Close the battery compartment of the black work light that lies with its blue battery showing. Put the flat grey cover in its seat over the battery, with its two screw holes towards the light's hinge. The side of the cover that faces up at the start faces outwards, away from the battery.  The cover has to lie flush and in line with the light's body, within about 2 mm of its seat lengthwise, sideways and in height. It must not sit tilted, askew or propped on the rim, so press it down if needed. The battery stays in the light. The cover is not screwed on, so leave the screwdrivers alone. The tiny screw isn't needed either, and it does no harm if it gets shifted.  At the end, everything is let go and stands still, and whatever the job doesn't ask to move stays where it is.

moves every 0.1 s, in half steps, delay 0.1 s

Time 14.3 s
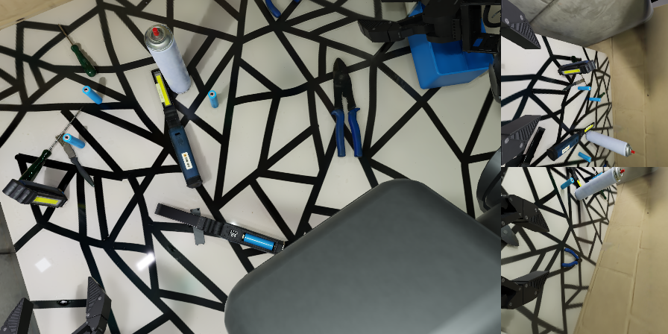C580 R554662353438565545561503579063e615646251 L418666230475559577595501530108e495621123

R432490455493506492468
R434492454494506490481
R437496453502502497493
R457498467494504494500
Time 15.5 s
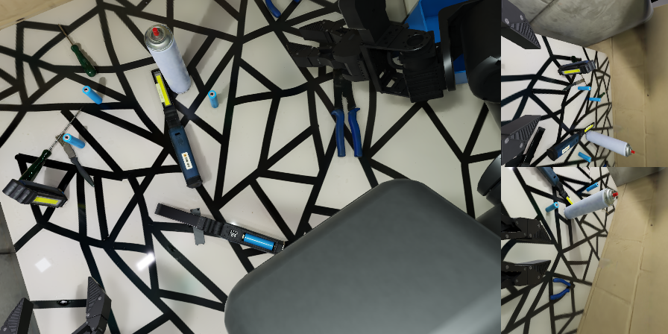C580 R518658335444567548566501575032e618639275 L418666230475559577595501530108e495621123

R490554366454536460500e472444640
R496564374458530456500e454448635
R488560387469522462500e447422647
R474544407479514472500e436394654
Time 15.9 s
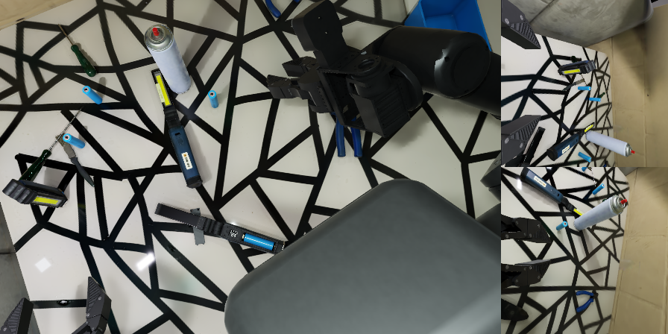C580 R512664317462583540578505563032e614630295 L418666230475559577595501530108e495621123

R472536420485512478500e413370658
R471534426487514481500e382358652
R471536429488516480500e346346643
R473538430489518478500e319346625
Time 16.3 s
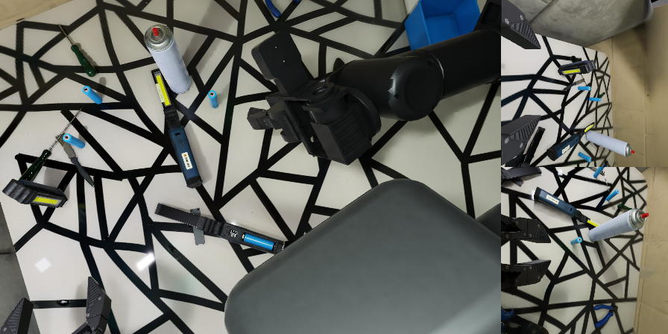C580 R503667303467588533580508560032e599617314 L418666230475559577595501530108e495621123

R476542433490520476500e298352602
R479546440494520474500e291368573
R480544450498518476500e300394541
R475538454500514479500e332434509
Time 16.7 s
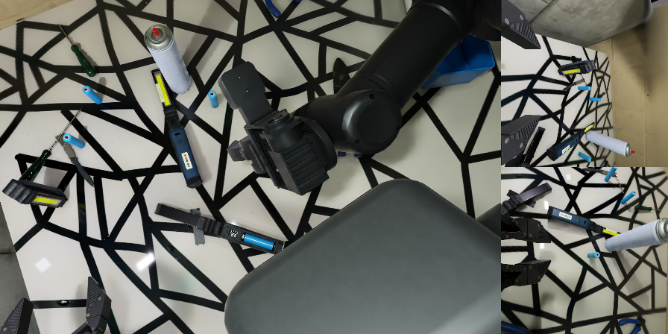C580 R497673289480595526587505549032e574605324 L418666230475559577595501530108e495621123

R467526452497508489500
R464524441492508493500
R466526437490508494500e417512472
R467526436490508494500
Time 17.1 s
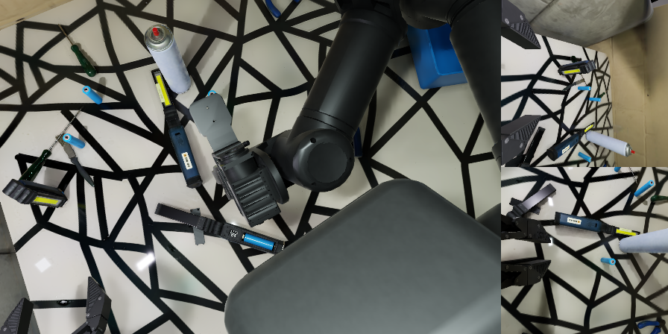C580 R490678278488597523590501544032e551601322 L418666230475559577595501530108e495621123

R468528438490508494500
R468530434487510495500
R468530434487510495500e438510463
R470528435487510495500e437502462
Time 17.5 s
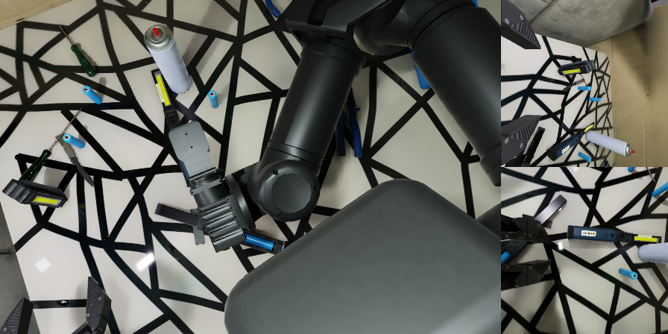C580 R484685265493599514593501537032e538606315 L418666230475559577595501530108e495621123

R469526441491508495500
R471530438490508494500
R474528437489508496500
R481518460492506498500e470500476
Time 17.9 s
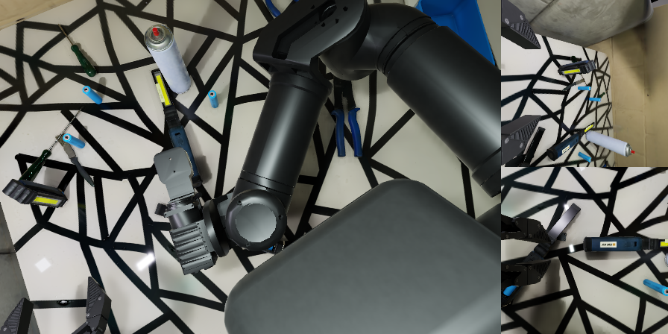C580 R479690254497600508595500532032e529608308 L418666230475559577595501530108e495621123

R486514467492504498500e474492481
R484512475496504500500
R488514473496506500500
R492514473495504497500
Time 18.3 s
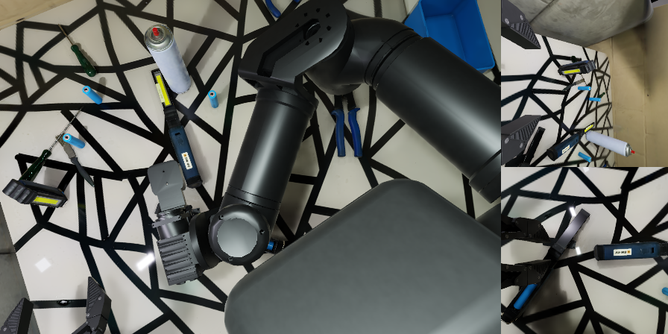C580 R476693248498600505596500528032e527612304 L418666230475559577595501530108e495621123

R494512474495502497500
R493508480496502500500
R496508482496502500500
R496506486
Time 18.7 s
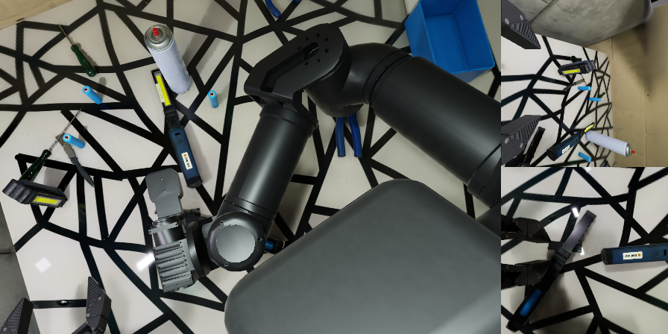C580 R475695245499600502596500527032e529620300 L418666230475559577595501530108e495621123

R496506486497502498500
R496506486
R495504488498502499500
R498502492
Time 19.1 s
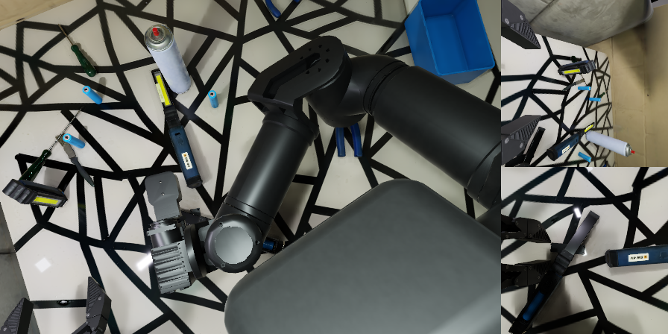C580 R474696243500600500597500526032e530624298 L418666230475559577595501530108e495621123

R498500495
hold
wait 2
R494514499500506500500
R489528499500510500500
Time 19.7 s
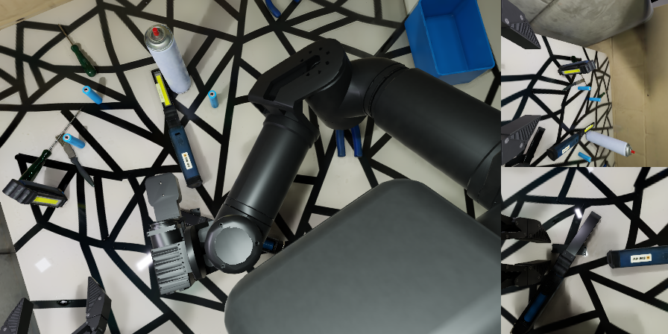C580 R473696243499600500597501525032e530626297 L418666230475559577595501530108e495621123

R493532496499510497500
R498518495501506498500
R499514497501504498500
R499514497501504498500
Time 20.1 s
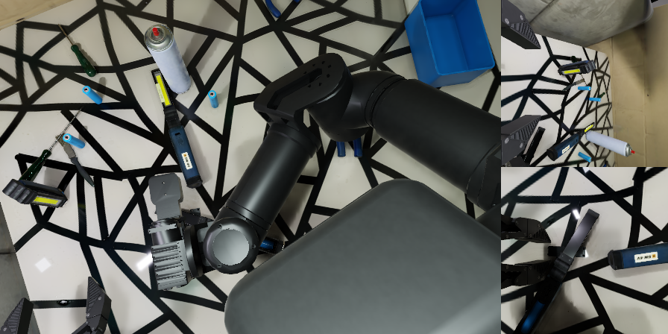C580 R472701242499600499598501520032e532630294 L418666230475559577595501530108e495621123

R501516498
R501514498501504498500
R498512499
R498510499
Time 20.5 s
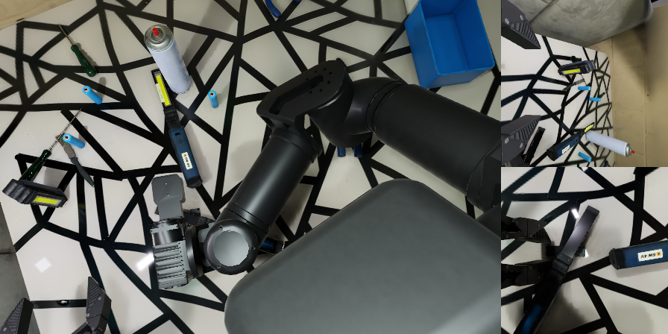C580 R472704242499600499598501518032e533632293 L418666230475559577595501530108e495621123

R500510500
R501510498
R501506498
hold
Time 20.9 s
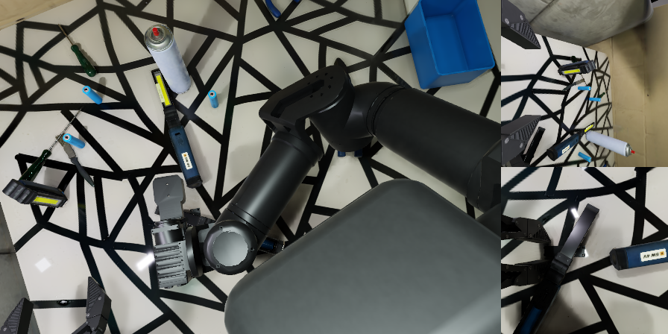C580 R472706242499600499598501518032e534634292 L418666230475559577595501530108e495621123

hold
hold
R500500500500500500486
R500502500500500500486
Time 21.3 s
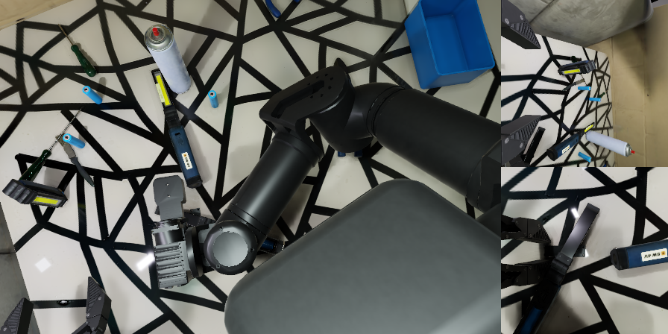C580 R472706242499600499598501518029e534634292 L418666230475559577595501530108e495621123

R500502500500500500490
hold
hold
hold
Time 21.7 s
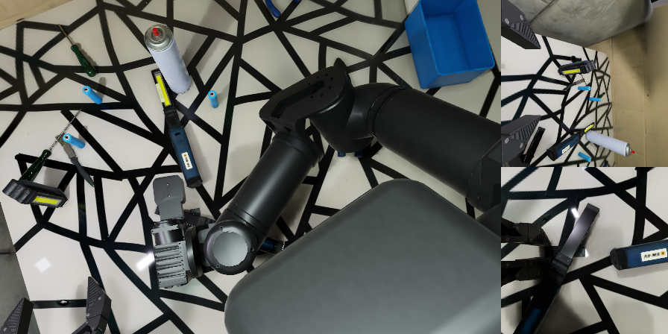C580 R472705242499600499598501518021e534634292 L418666230475559577595501530108e495621123

R503500495500498500500
R508496491500494500500
R519496474500482500500
R525498464500472500500
R528500463500468500500
R522500469500470500500
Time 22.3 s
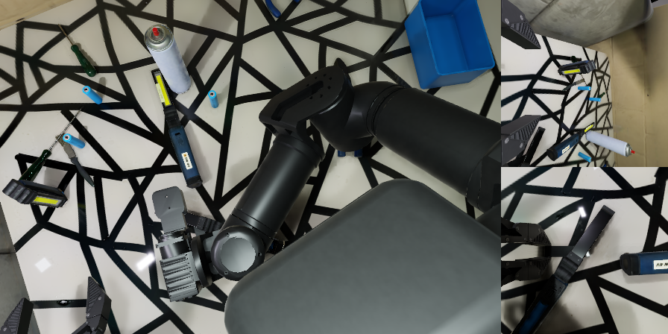C580 R476705236500600499594501534021e534633292 L418666230475559577595501530108e495621123

R518500476500474500500
R513500485500484500500
R511500488500486500500
R511500488500486500500
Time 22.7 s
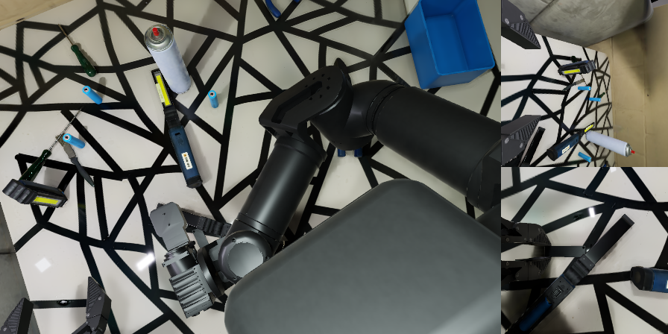C580 R479705232500600499588501547021e534633292 L418666230475559577595501530108e495621123

R511500488500488500500
R509500489500488500500
R508500491500488500500
R508500491500490500500
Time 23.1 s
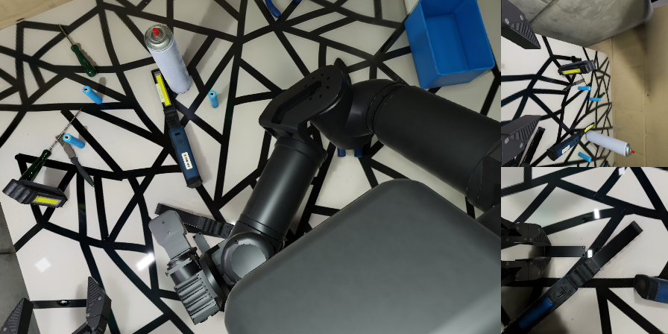C580 R480705230500600499584501554021e534633292 L418666230475559577595501530108e495621123

R509500489500490500500
R507500492500492500500
R505500496
hold
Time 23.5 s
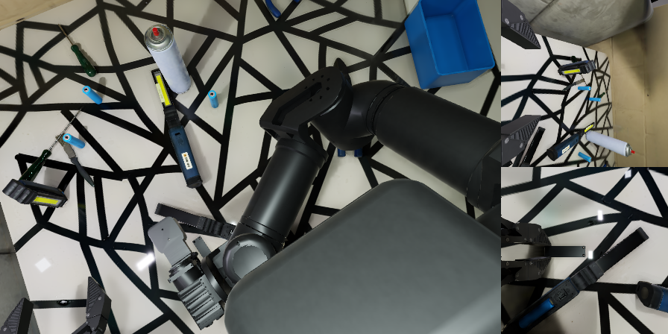C580 R481705229499600499582501558021e534633292 L418666230475559577595501530108e495621123

hold
hold
R503500499500500500509
R502500501500500500509
R502500501500500500508
